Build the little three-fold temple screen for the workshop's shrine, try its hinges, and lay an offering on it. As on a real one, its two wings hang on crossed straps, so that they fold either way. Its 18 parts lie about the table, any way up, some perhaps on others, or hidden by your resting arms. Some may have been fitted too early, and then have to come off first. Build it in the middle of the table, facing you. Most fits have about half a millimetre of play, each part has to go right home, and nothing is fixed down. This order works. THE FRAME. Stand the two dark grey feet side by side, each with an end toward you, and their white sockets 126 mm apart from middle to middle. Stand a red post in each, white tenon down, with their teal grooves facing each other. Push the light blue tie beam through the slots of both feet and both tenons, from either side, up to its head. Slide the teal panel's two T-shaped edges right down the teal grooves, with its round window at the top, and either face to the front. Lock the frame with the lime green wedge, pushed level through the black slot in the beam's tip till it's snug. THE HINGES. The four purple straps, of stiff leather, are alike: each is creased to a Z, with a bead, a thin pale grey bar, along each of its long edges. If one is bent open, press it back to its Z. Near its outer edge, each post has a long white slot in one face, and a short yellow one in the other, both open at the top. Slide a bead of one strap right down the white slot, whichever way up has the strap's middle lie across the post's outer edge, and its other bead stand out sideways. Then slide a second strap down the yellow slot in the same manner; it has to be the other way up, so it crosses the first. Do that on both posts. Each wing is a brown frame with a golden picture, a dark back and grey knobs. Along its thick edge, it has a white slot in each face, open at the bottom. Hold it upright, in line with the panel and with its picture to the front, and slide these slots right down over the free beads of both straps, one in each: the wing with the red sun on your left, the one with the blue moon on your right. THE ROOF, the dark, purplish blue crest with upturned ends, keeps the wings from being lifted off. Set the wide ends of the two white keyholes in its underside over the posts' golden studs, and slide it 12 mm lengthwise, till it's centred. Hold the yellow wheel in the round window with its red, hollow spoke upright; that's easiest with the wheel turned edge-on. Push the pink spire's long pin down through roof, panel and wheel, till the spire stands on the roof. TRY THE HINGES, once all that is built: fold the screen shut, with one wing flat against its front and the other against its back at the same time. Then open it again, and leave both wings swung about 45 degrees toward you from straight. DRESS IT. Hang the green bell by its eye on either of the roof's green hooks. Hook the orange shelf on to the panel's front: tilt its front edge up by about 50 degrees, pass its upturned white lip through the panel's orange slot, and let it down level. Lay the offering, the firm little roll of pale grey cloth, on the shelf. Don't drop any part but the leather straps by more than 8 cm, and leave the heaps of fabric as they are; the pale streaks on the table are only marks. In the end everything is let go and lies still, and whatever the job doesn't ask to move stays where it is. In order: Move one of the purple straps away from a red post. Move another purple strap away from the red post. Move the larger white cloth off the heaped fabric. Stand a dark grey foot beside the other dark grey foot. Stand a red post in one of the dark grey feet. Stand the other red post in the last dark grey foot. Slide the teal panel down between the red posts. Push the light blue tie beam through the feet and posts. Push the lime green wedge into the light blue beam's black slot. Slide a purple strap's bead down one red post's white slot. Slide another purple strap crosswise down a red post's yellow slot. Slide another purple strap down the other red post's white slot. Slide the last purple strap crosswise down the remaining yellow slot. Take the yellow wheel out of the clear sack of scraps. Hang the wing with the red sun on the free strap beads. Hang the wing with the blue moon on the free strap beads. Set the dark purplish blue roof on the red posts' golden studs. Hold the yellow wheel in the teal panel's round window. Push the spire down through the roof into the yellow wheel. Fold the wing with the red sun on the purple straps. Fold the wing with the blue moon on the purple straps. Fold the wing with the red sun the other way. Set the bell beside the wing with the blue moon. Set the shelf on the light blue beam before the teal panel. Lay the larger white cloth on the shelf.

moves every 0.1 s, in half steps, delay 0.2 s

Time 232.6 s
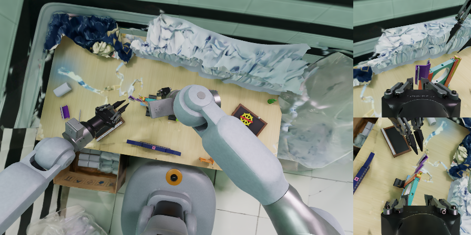C586 R480673280463591518485475596036e566591198 L448679280553561559575498434018e372578173

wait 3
L504504506
L509510510497500501500
L511512515
L510512517
L509512515
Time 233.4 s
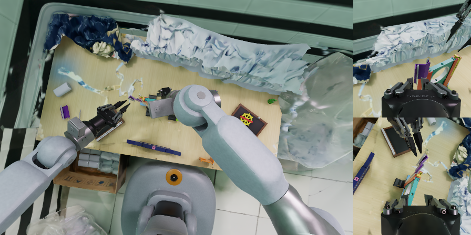C586 R480673280463591518485475596036e566591198 L450681281553562557575497434018e372579175

L505506509
L506502507
L505504509
L505504509
L505504509
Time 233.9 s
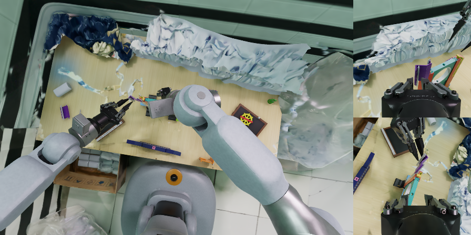C586 R480673280463591518485475596036e566591198 L451683283553562557575497434018e374580179

L507504509
L505504509
L503502508502500501482
L502500505502500501482
L501498503502500501491
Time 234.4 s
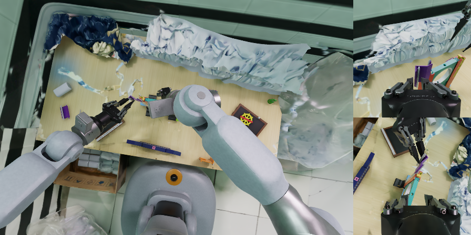C586 R480673280463591518485475596036e566591198 L452684284553562558575497434010e375580181

L501498503500500500493
L502498501500500500493
L502498501500500500493
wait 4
L502498501505504504493
L504496502508506507493
L504498502504516506493
L501500503501524503493
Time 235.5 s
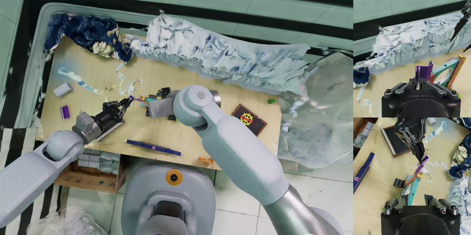C586 R480673280463591518485475596036e566591198 L453684285553562558574501433008e375580182

L494502510500526500493
L494502510500528500493
L495502513500530500493
L497502514500530500493
L497502514501530503493
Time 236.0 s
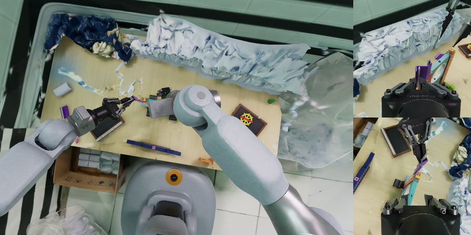C586 R480673280463591518485475596036e566591198 L455684284566562542553501415008e377582186

L497502512501530503493
L497502512500530500493
L499502513500530500493
L499502513501530503493
L499502513501530503493
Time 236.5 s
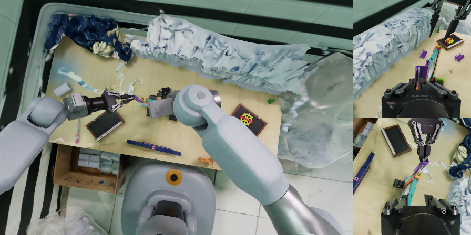C586 R480673280463591518485475596036e566591198 L456684285576562520525501403008e381587196

L500502511502530501493
L500504511502530501493
L500504511499530502493
L500504511499530502493
L500504511502526501493
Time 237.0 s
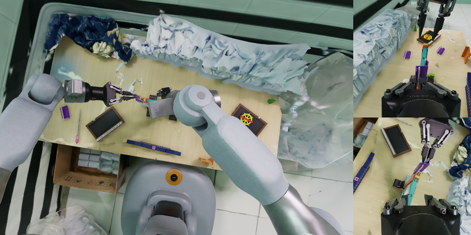C586 R480673280463591518485475596036e566591198 L457683286578563497495501400008e388595207

L500504511502524501493
L499504508500514500493
L499504508
L497504503
L497502501
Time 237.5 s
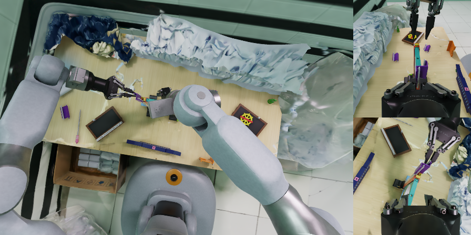C586 R480673280463591518485475596036e566591198 L458684287576563484479501402008e394602215

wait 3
L501502498503498503504
L504500500504496506500
L503506497
L503514499
L501522498
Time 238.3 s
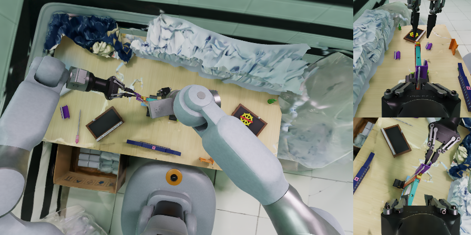C586 R480673280463591518485475596036e566591198 L458684287575565487480502402009e394601214

L499528497
L497530497497500501500
L498532495
L497534492
L497532492e494518504
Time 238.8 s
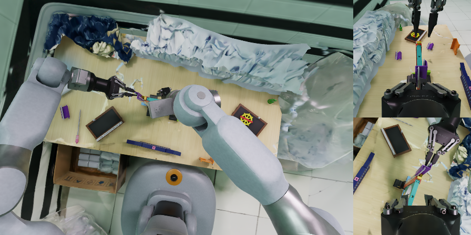C586 R480673280463591518485475596036e566591198 L459685288576563487480504402009e394602215

L495532491e494520504
L499524493
L500508500
L500510500
L500508500
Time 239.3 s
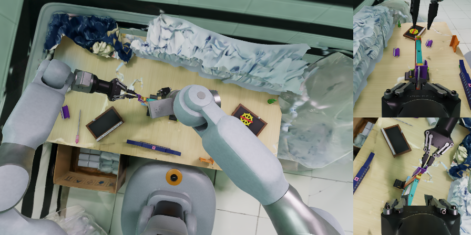C586 R480673280463591518485475596036e566591198 L458691287575564486480502402008e394604215

hold
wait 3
L500502500
L502502501502500501500
L502532501
L502562501
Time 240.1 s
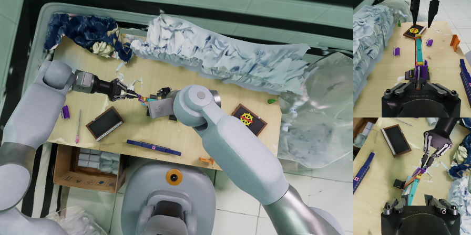C586 R480673280463591518485475596036e566591198 L458692287575565487480502402008e394606216

L500554496
L499550497
L499558502
L501550498
L501546498498500499500e497540507
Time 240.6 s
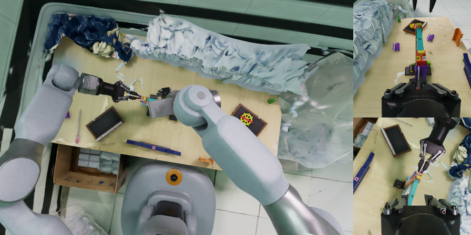C586 R480673280463591518485475596036e566591198 L459705287575565487480503402008e395612218

L501548503e497546507
L500550500
L500538500
L500530500499500497500
L500526500
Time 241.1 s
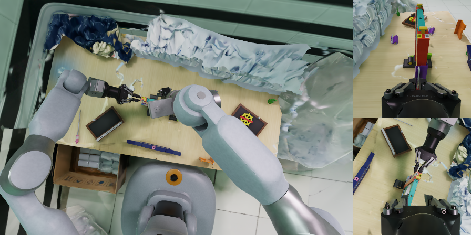C586 R480673280463591518485475596036e566591198 L459716287575564486480502402008e396621221

L500524500
L502518501
L500514500
L500512500e493516497
L500510500e491518496
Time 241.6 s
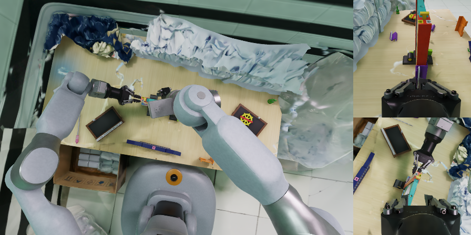C586 R480673280463591518485475596036e566591198 L458721287576563486480502402008e396625222

L502506501
L500506500
L500508500
L500508500
L500506500
